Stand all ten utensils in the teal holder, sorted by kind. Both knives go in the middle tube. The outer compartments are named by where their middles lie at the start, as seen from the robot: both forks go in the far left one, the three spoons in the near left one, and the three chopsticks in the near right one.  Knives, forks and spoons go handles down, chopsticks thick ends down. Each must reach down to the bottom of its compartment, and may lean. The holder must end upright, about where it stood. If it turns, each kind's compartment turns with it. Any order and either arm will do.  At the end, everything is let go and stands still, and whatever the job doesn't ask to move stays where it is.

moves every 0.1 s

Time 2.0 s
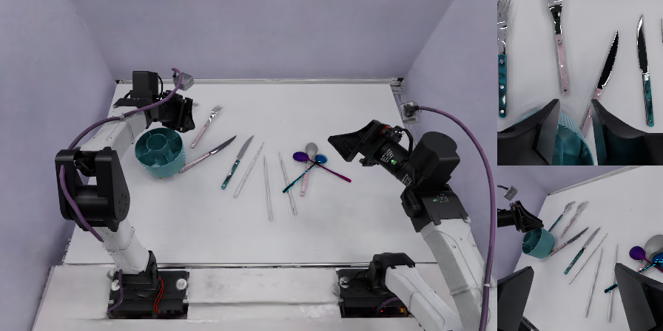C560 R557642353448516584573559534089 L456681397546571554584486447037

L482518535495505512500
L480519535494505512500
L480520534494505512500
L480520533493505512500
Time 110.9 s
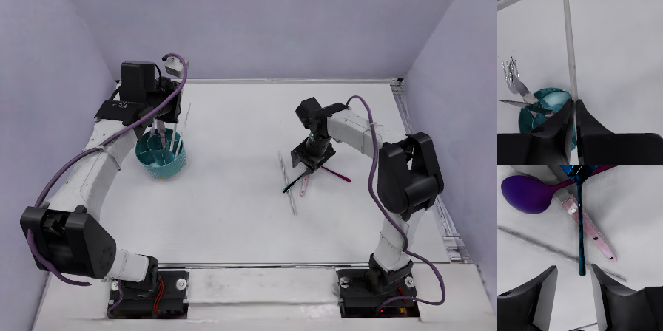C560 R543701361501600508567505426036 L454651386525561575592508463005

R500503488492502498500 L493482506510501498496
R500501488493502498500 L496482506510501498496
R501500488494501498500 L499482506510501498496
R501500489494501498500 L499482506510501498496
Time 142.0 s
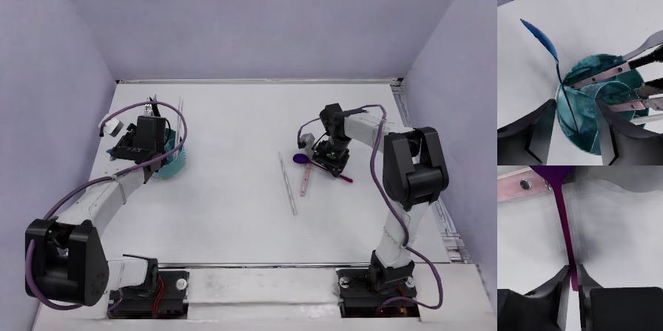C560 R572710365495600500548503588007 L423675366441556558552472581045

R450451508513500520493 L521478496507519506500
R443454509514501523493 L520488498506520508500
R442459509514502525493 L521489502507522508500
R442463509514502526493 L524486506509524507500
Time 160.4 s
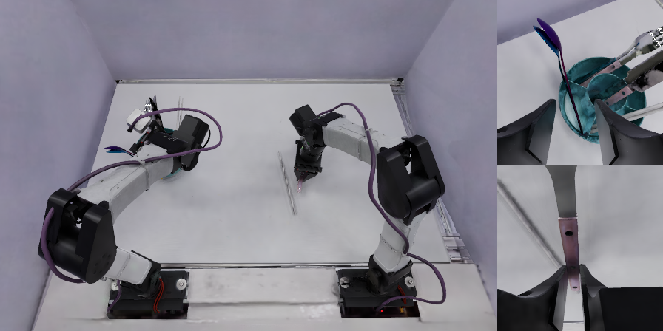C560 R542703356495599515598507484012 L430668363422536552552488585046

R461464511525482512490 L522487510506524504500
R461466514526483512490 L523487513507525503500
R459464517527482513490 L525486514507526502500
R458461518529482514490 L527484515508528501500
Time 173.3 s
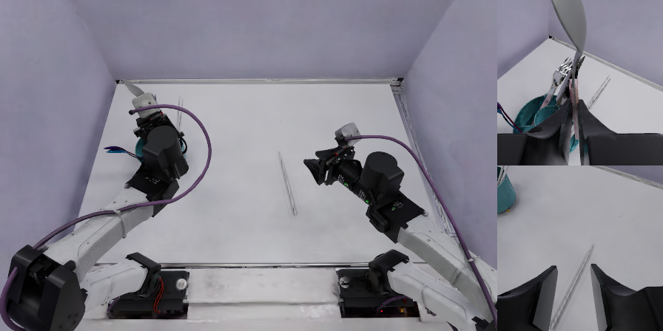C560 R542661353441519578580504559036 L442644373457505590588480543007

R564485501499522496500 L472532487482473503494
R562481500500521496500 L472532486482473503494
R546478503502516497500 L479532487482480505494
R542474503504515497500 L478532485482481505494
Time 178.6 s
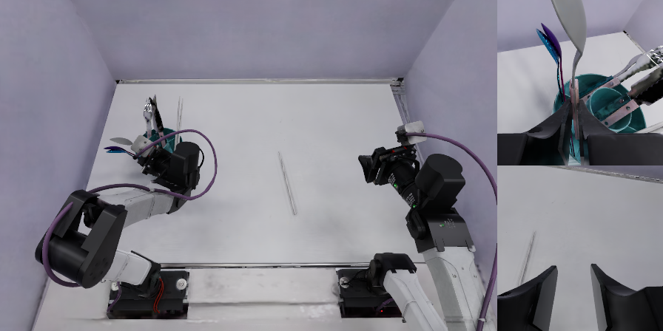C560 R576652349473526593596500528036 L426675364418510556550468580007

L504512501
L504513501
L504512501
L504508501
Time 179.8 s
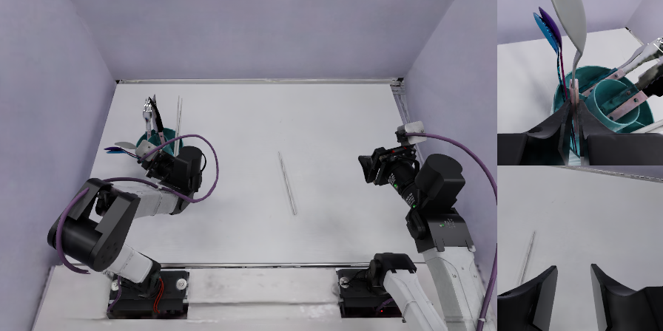C560 R576653349473526593596500528036 L426680364417509556550468580007

L503503500
L501502500
hold
hold
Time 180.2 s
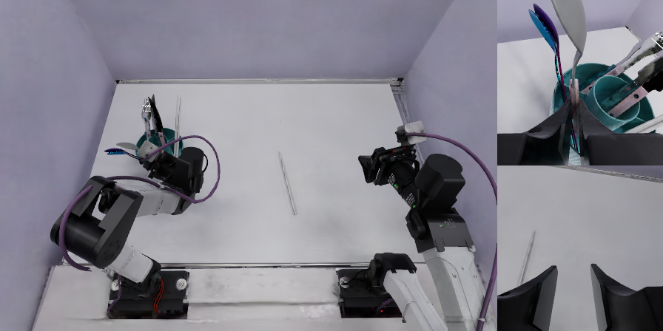C560 R576653349473526593596500528036 L427681364417509556550468580007

hold
hold
L500500500501500500518
L500500500501500500518
L500500501501500500517
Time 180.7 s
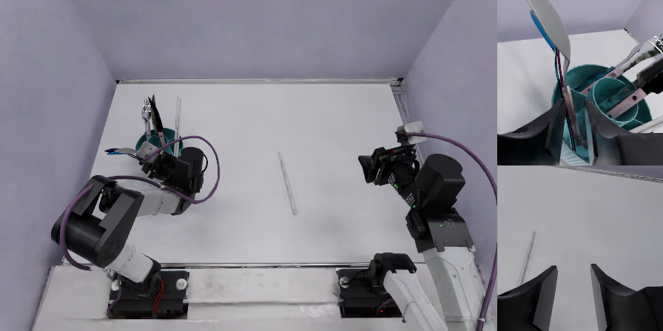C560 R576653349473526593596500528036 L427681365417508555549465580024

hold
hold
L500502499496501501500
L500502499496501501500
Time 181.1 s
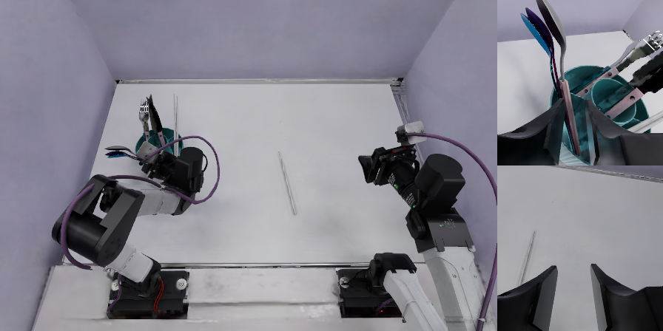C560 R576653349473526593596500528036 L427681365417508555549465580024

L510494495495502500500
L521484493496503499500
L534481494494505496500
L539485494492506495500
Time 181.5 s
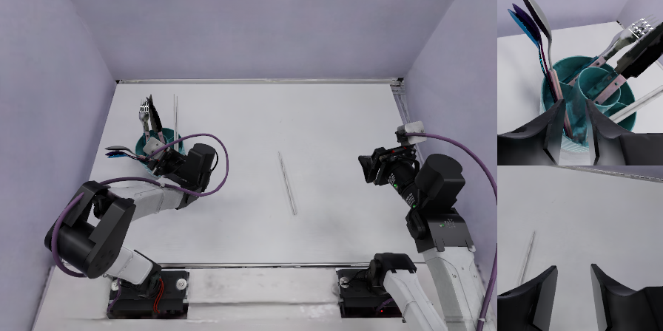C560 R576653349473526593596500528036 L434677365420512559553467578024

L538500490485507496500
L542510488480509496500
L546515489477512495500
L544516489477512494500
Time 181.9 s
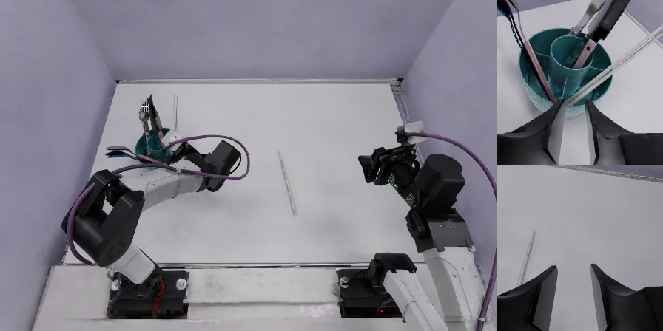C560 R576653349473526593596500528036 L449678365428523565561476576024

L537516489477510493500
L538514493478510492500
L543513497479511492500
L545513497479512492500
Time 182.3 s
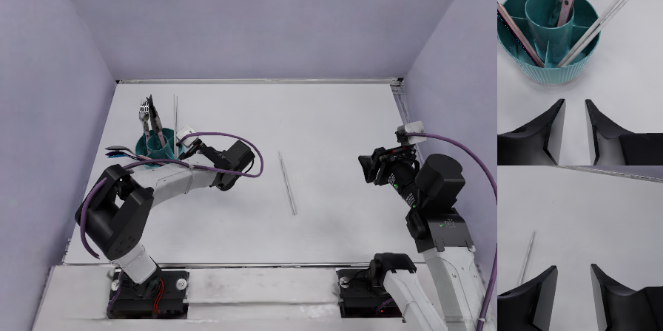C560 R576653349473526593596500528036 L460682364437539567567485572024

L546513497478513492500
L546512497478513492500
L546512497477514492500
L547512496477514493500
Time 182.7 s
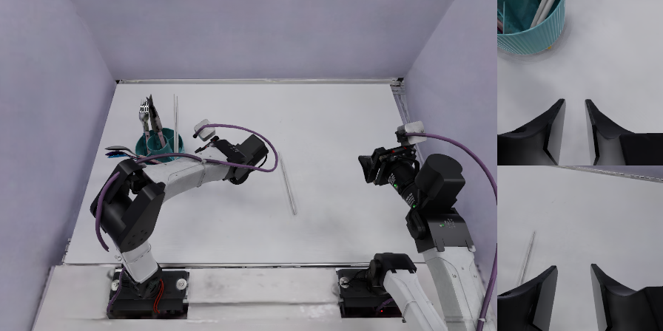C560 R576653349473526593596500528036 L474686365449556565575492566024

L548512496477515493500
L548511495477515493500
L548511494477515493500
L548510494477515493500
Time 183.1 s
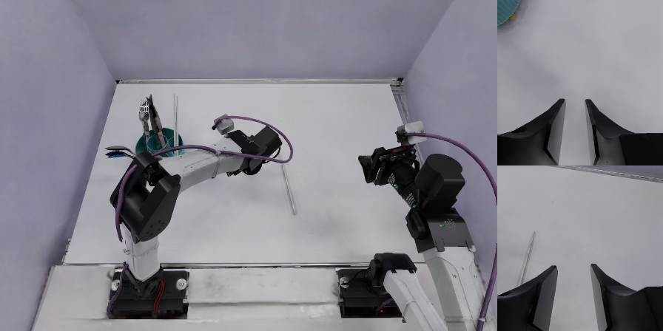C560 R576653349473526593596500528036 L487690365461570559583499556024

L548510493477515492500
L547510492477515492500
L547510491478515492500
L547509491478515493500
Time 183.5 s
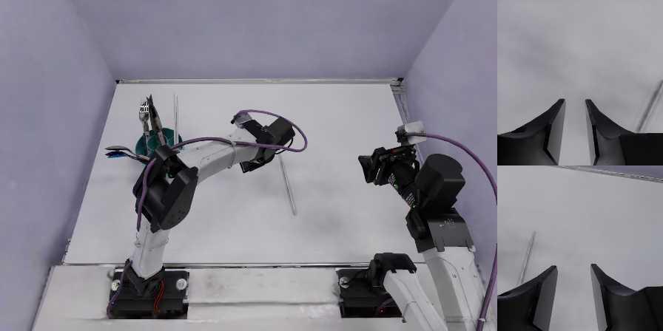C560 R576653349473526593596500528036 L501694366473583549589502545024

L548509491478515493500
L547508490478515493500
L532505489483511495500
L528504487484510495500
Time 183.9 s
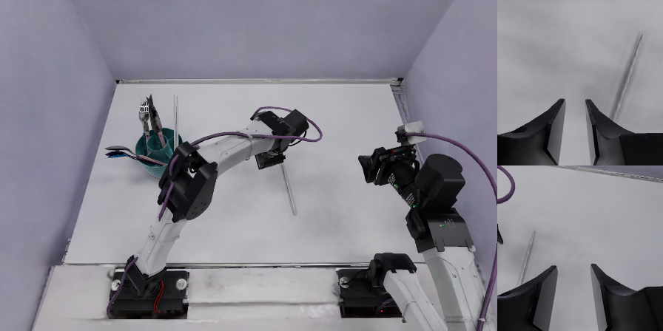C560 R576653349473526593596500528036 L514698367483591538594503533024

L525502487485509496500
L528500491486509495500
L521500491489507496500
L515501488489506497500
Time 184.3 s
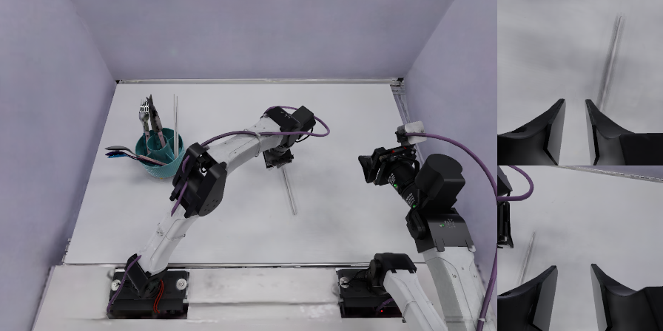C560 R576653349473526593596500528036 L521700366489595530596503526024

L513499488490505498500
L516497492491505497500
L515498492492505497500
L512499490492504498500
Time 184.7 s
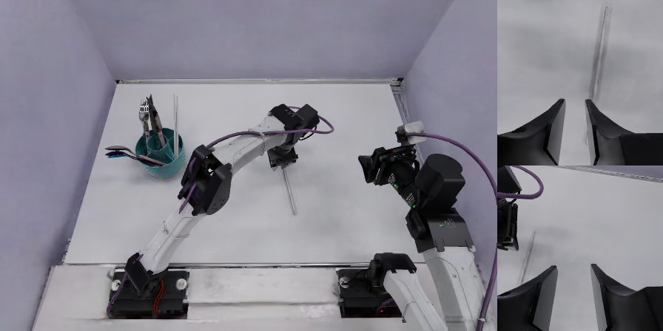C560 R576653349473526593596500528036 L525700366492596525597502523024

L510498490492504498500
L511497492493504498500
L510497491493504498500
L506497491494503499500
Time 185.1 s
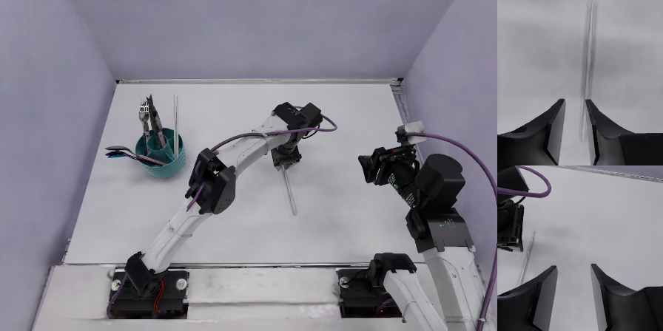C560 R576653349473526593596500528036 L528701366494597523598501520024

L503497490494502499500
L501496490495501499500
L502495492496501499500
L502495493497501498500
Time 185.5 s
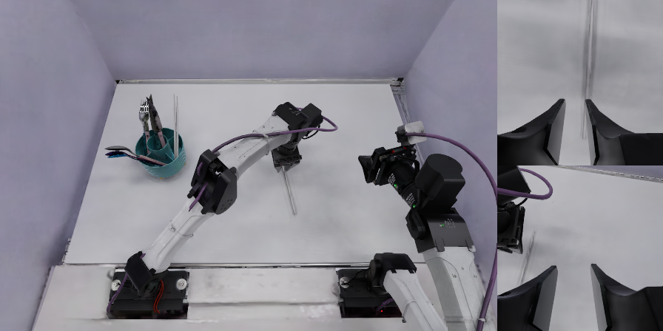C560 R576653349473526593596500528036 L528701365494598520598503519024

L503495494498501498500
L502497494
L501496496
L500496497
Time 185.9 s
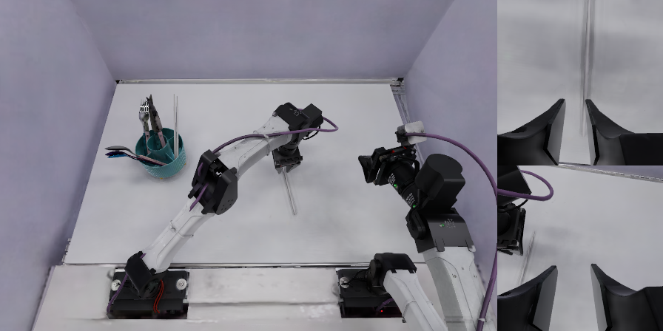C560 R576653349473526593596500528036 L529701364495598518598502518024

L500495499
L499495500
L500493501
L500492502
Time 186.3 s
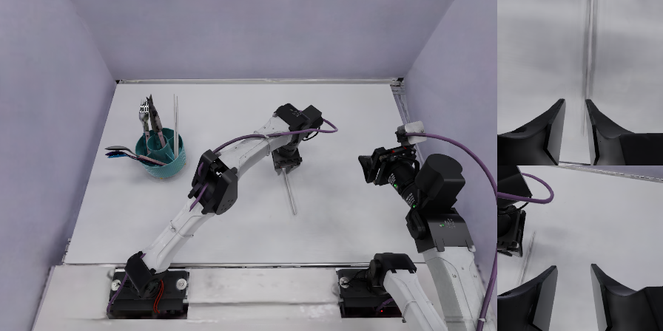C560 R576653349473526593596500528036 L528702363494598517598503518024

L501492502
L501493502
L501497502
hold
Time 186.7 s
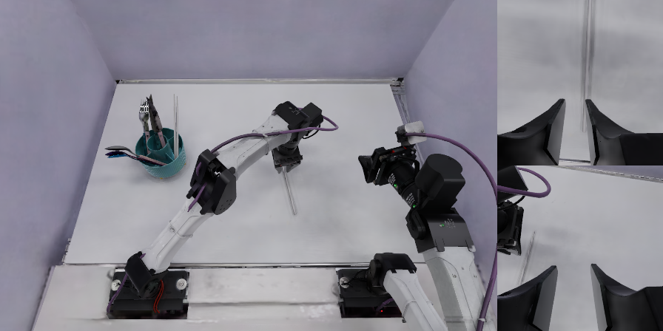C560 R576653349473526593596500528036 L529700363495598518598501518024

L500503501
L500503501
L501502502
L502500502
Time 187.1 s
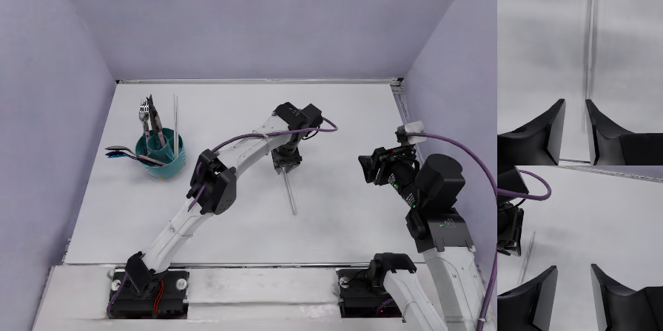C560 R576653349473526593596500528036 L528701363494598517598502518024

L502499503
L502498503
L502499502
L502499502
L501499502
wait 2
L499502500
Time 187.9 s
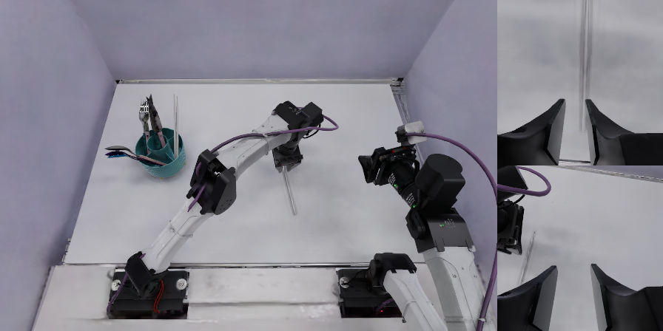C560 R576653349473526593596500528036 L529699364496598519598501518024

L498503499
L498503500
L504506497499500501512
L509510494499501501512
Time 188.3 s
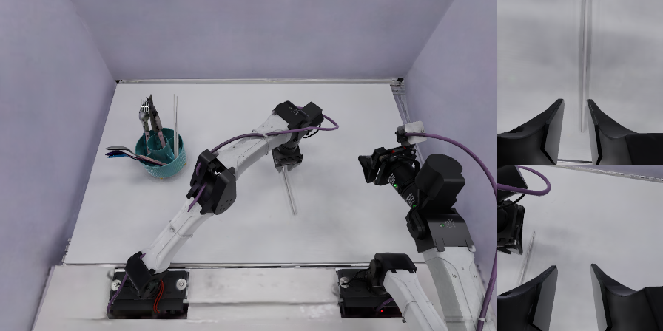C560 R576653349473526593596500528036 L530699364497598520598499518032

L512516493499502501508
L510526488497502504500
L505533489496501505500
L502533494497500504500
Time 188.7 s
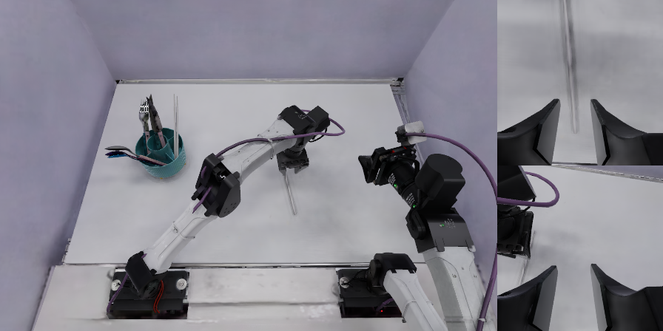C560 R576653349473526593596500528036 L534701362498598520599499515036

L498529496497499503500
L497523498498499502500
L499517500
L501511501
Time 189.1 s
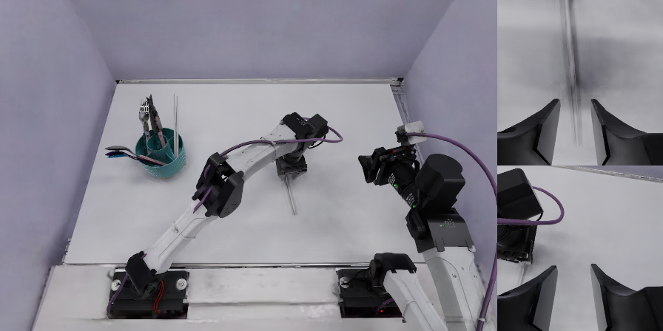C560 R576653349473526593596500528036 L533708361495598518599502515036

L500510501
L499508500
L499506500
L500501501
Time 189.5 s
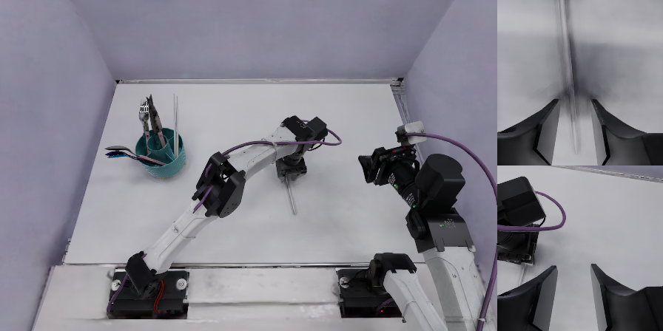C560 R576653349473526593596500528036 L533711361495598518599502515036

hold
hold
L498501500
L498501499
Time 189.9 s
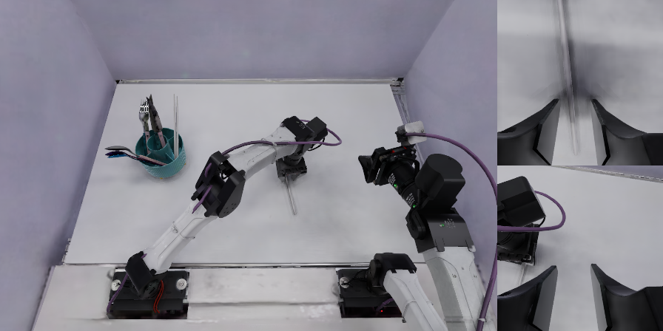C560 R576653349473526593596500528036 L534711362496598518599501515036

L498501499
L498501499
L498501499
hold
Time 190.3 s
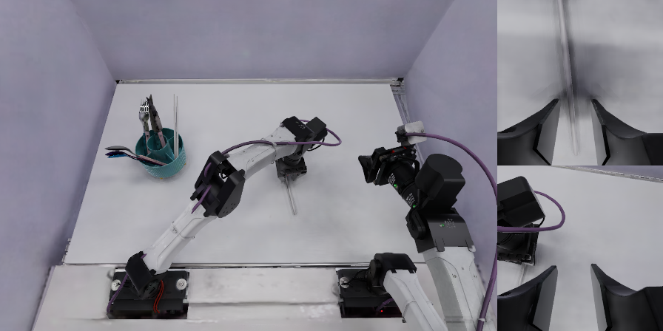C560 R576653349473526593596500528036 L534711362496598519599501515036

L498501499
L498501499
L498501499
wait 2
L498500499499499501464
L498500499499500501464
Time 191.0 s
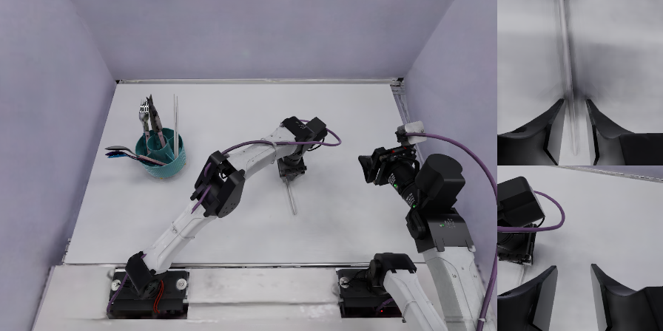C560 R576652349473526593596500528036 L534711362496598518599501516015

L498500500500500501476
L500500500
hold
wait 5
L498486502
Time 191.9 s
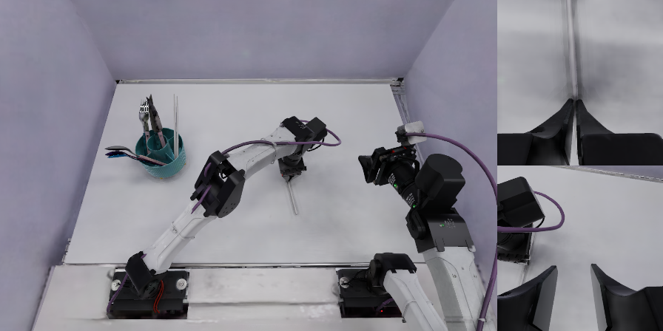C560 R576652349473526593596500528036 L533711361496598518599502516005

L497471502502500501496
L490460507507502501496
L482460511512503503496
L470467513516504506496
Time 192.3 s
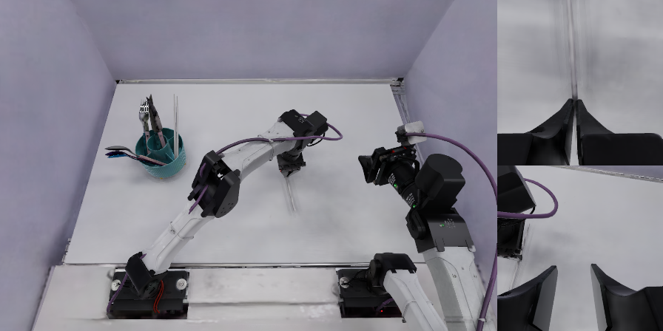C560 R576652349473526593596500528036 L529703361492597521599505515005

L469461521523506504496
L473457530528507501496
L476457535531508499496
L478459539533508499496
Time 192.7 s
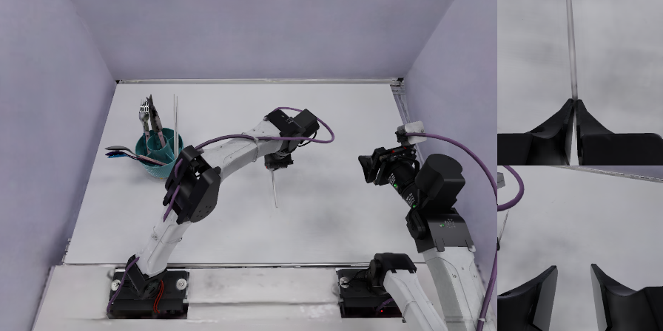C560 R576652349473526593596500528036 L518693363489591540599508510005

L475463539533508501496
L475463540533508501496
L476461540534508501496
L476458540534508501496
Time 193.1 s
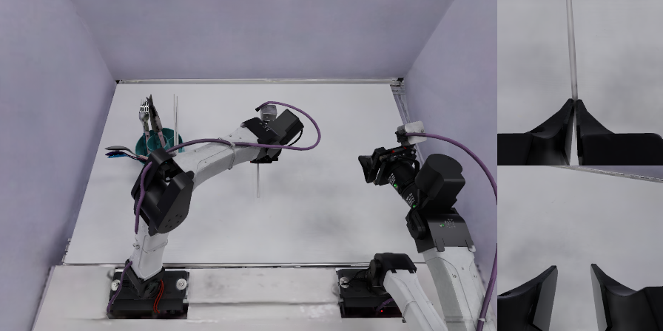C560 R576652349473526593596500528036 L507685369490579561599510504005

L476456539534507501496
L476454539533507501496
L476454538532506501496
L475454537530506501496
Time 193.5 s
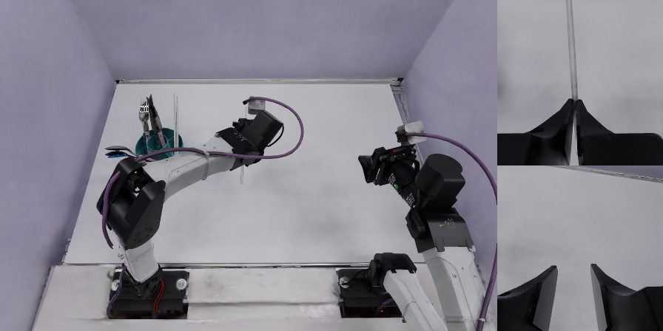C560 R576652349473526593596500528036 L499678375492564576599512500005

L474454535529506501496
L473454533527505500496
L473453532526505500496
L473453531523505500496
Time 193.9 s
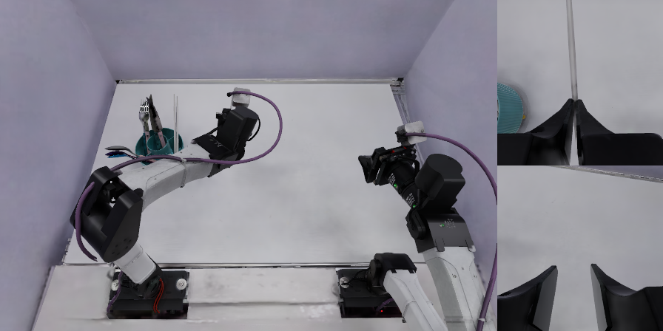C560 R576652349473526593596500528036 L486669383493546588599516500005

L474454530521506499496
L474457528518507499496
L475459525515507498496
L475462524512507498496
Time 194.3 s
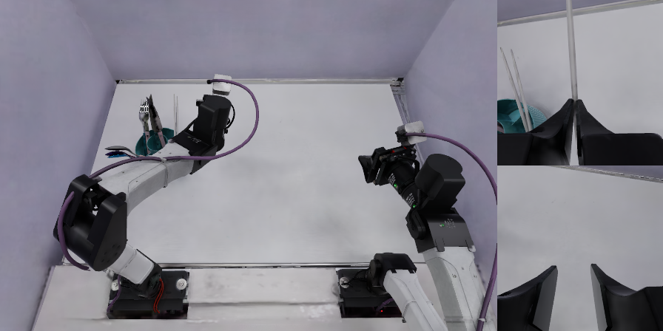C560 R576652349473526593596500528036 L474660390492536593598518502005

L475464522509507498496
L474466520507507498496
L474464518506507497496
L486466514506507497496
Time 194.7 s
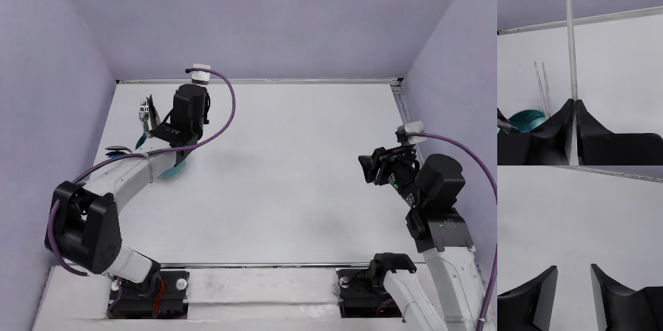C560 R576652349473526593596500528036 L462656395492536593598518502005

L489465508507507497496
L490468503508507498496
L489471501507507499496
L491474502507506499496
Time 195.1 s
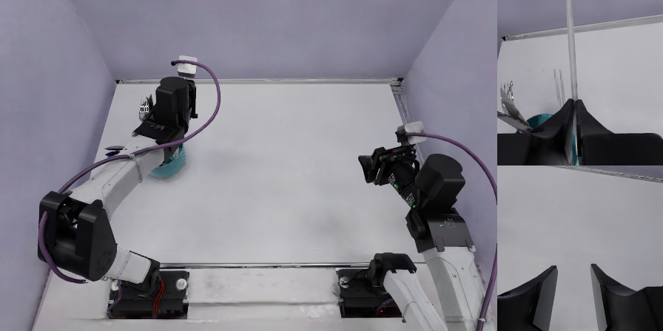C560 R576652349473526593596500528036 L457651395494534594599516501005

L493480499507506499496
L498485496506506500496
L499488494506506500496
L499490494506506500496
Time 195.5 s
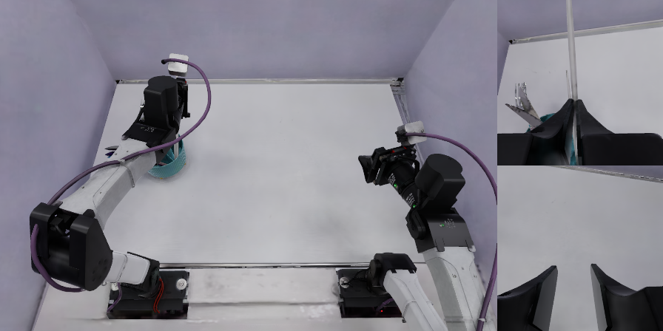C560 R576652349473526593596500528036 L453647393494532595599516501005

L499492496506505500496
L499493497506505500496
L500492498506505500496
L500490498507505500496
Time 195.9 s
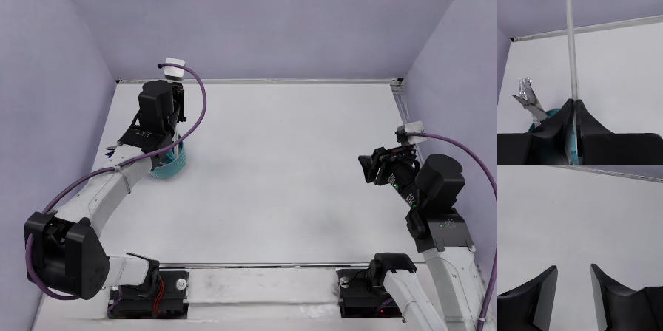C560 R576652349473526593596500528036 L451648391495532595599517500005

L501488501507504499496
L503488502507504499496
L505489504507504499496
L506490505507504499496
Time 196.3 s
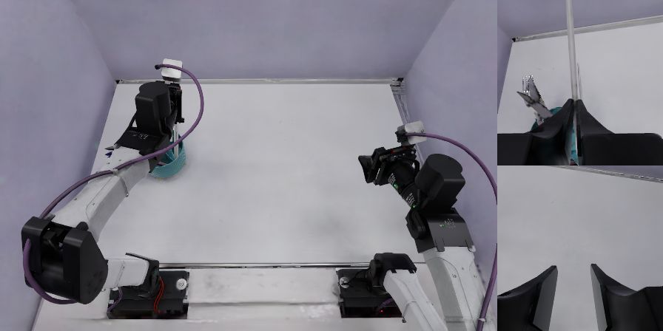C560 R576652349473526593596500528036 L450647390495531595599517500005

L506490505507504499496
L506489505507504499496
L505488505507504499496
L504487505507503499496
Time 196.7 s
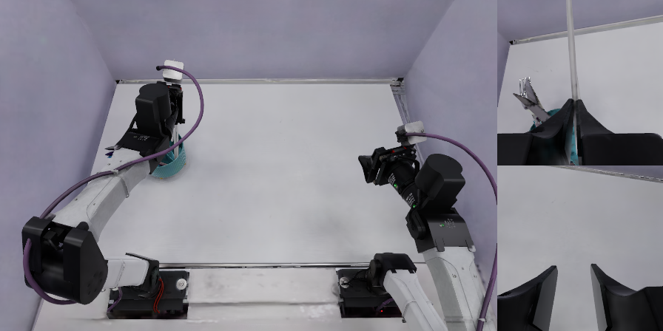C560 R576652349473526593596500528036 L451647390498530595599517497005

L502489504505502499496
L501492503504501499496
L500496502
hold
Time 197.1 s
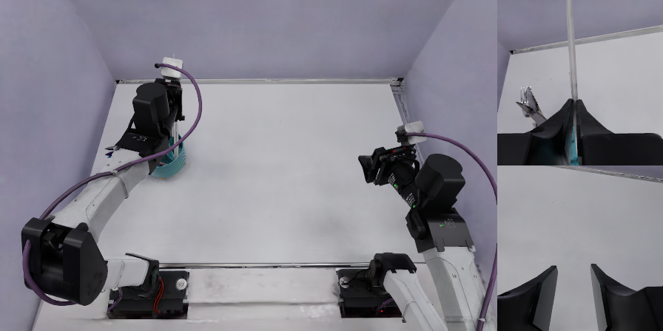C560 R576652349473526593596500528036 L451644391500525597599516496005

hold
L499503499
L499503499
L500503499
hold
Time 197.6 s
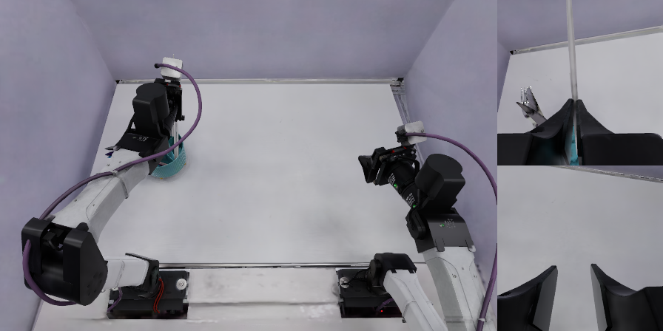C560 R576652349473526593596500528036 L451644391499525597599516496005

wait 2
L498516498
L496531496
L496529497
L496529498
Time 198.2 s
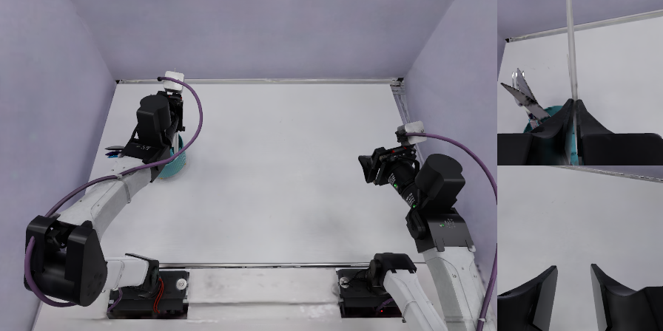C560 R576652349473526593596500528036 L450654389498529596599517496005

L497523501504500499496
L498517502504500499496
L498522502
L499519504504500499496
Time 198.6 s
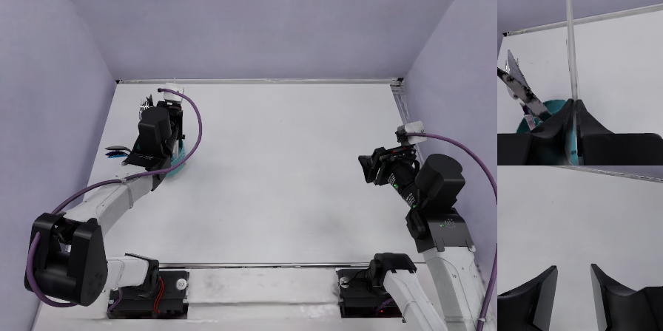C560 R576652349473526593596500528036 L448661388498527596599516497005

L499524504
L499521504
L500515504
L500510505
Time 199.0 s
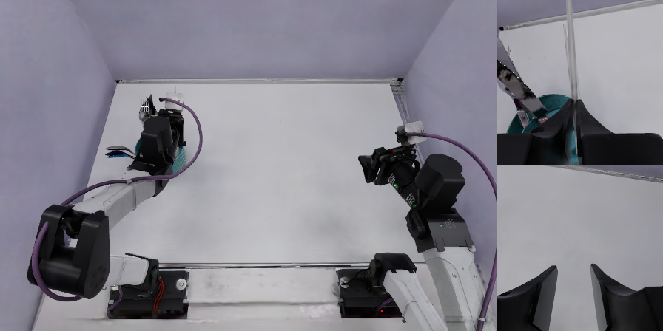C560 R576652349473526593596500528036 L448667387498527596599516498005

L500512504
L500515503
L500514503
L500512503
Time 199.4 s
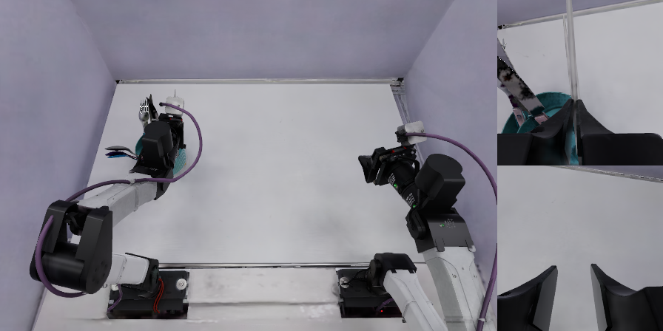C560 R576652349473526593596500528036 L447671387498526597599516498005

L500511503
L500514502
L501513502
L501509503
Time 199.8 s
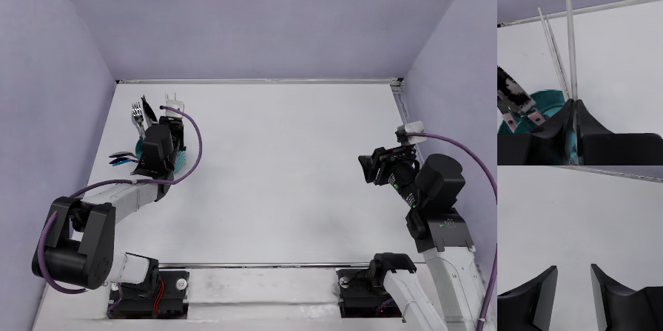C560 R576652349473526593596500528036 L447673387498525597599515498005

L501505503
L501505503
L501505502
L501506502
